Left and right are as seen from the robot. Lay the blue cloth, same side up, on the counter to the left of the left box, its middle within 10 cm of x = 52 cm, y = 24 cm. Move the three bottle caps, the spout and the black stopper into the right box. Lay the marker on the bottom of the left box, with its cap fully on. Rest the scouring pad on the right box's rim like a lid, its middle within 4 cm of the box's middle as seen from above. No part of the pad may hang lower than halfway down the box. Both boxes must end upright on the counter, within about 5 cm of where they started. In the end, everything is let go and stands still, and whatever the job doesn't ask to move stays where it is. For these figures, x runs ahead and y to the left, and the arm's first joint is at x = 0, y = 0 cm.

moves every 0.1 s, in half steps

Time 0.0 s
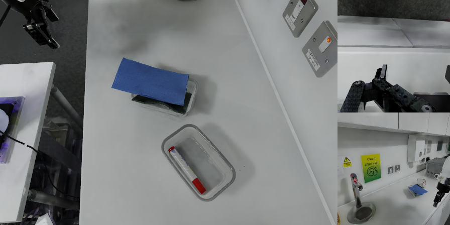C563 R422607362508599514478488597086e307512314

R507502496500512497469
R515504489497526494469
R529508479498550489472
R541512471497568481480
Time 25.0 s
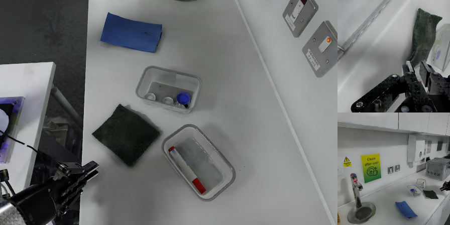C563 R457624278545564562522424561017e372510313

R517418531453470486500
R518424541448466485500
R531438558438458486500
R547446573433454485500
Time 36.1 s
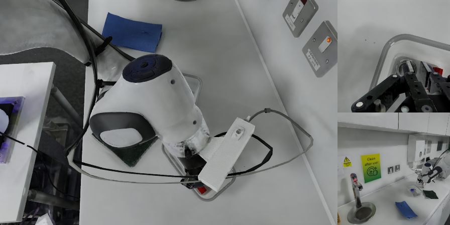C563 R526635272541586470441500419017e402528317

R494494503e492492491
R494494500
R494494497
R496498498
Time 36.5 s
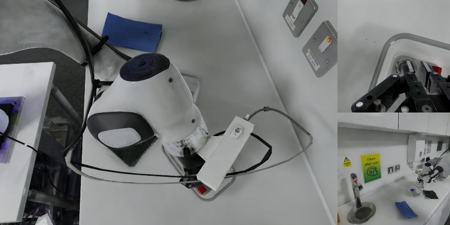C563 R526634272541586471442500419017e401527316

hold
hold
hold
hold
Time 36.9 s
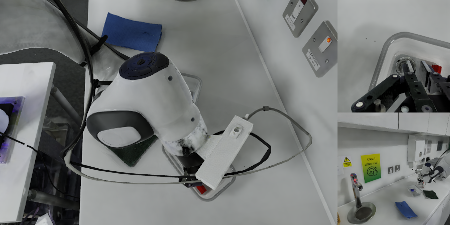C563 R526634272541586470441500419017e401527316

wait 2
R500478500
R500454500
R500418500508510503500
R500390503517520504500
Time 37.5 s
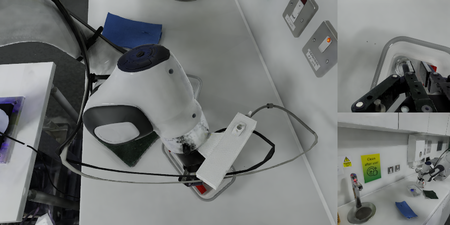C563 R525628272539587470439500421017e398525316

R490400539529540506507
R480424580539554505507
R468464623545564508505
R463494652545570511500
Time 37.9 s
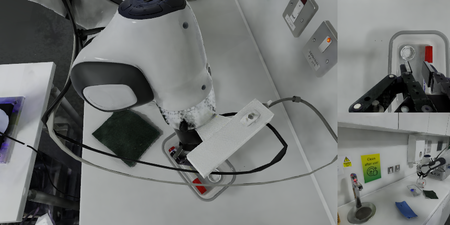C563 R521617282529593477420511441024e392519318

R459508664543572512500
R459512666540574515500
R458508662536576516500
R458504659535578517500
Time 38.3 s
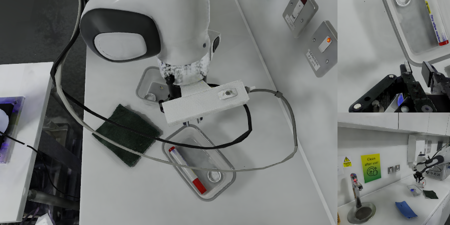C563 R512619307514598487403511478024e390518324

R463502650532574517500
R466500641527570518500
R476500613522558515500
R486500591516546512500
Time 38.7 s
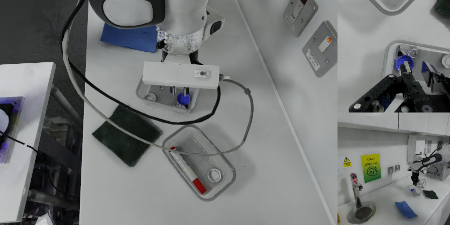C563 R505619326503600496401503513024e389518328

R499500558512528508500
R507500534508516503500
R512500519507508502500
R513500515506504500500
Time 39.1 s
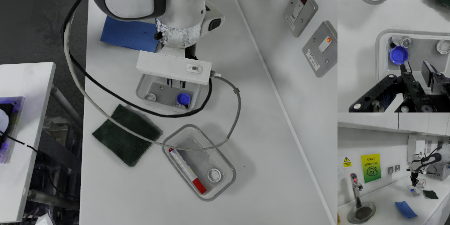C563 R504619330500600498402501521024e389518329

R515500513
R515500513
R515500511
R514504506
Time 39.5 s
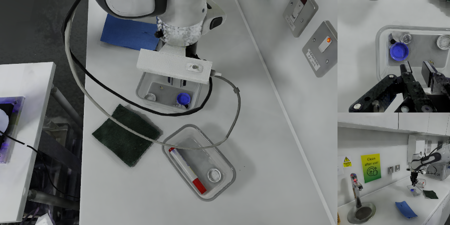C563 R504618332500600500403500523024e389518329

R511506503
R508506500
R504504499
hold
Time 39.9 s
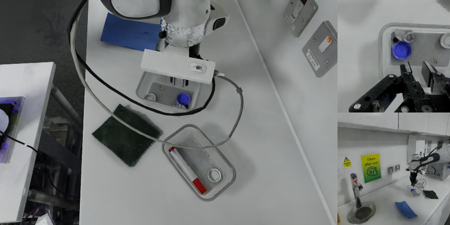C563 R506619332500600500403500523024e391519330

hold
R497498497
hold
hold
